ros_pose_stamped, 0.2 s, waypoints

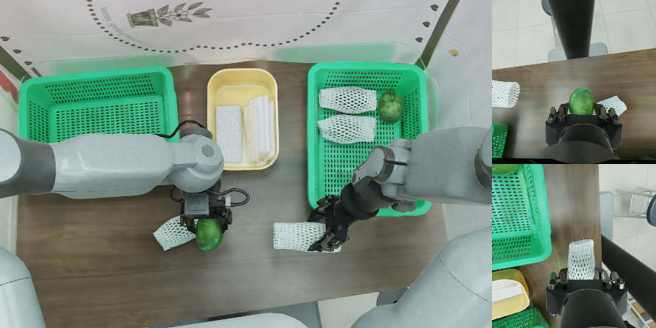R 228 -211 156, -19 45 -87, -95 15 28, 57. L 274 -6 117, -33 0 -94, 11 99 -4, 59. Camera 134 -61 1325, 22 -3 -98, -15 -99 0
right_pose: {position: {x: 0.2283, y: -0.2106, z: 0.1558}, orientation: {x: -0.607, y: 0.754, z: 0.243, w: 0.069}}
right_gripper: {position: 0.0574}
left_pose: {position: {x: 0.2735, y: -0.0059, z: 0.1169}, orientation: {x: -0.056, y: -0.984, z: 0.009, w: 0.168}}
left_gripper: {position: 0.0591}

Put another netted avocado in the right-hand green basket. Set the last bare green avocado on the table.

right_pose: {position: {x: 0.2769, y: -0.2689, z: 0.1701}, orientation: {x: -0.594, y: 0.765, z: 0.237, w: 0.077}}
right_gripper: {position: 0.0456}
left_pose: {position: {x: 0.2951, y: -0.0666, z: 0.1143}, orientation: {x: -0.049, y: -0.984, z: 0.020, w: 0.167}}
left_gripper: {position: 0.0460}
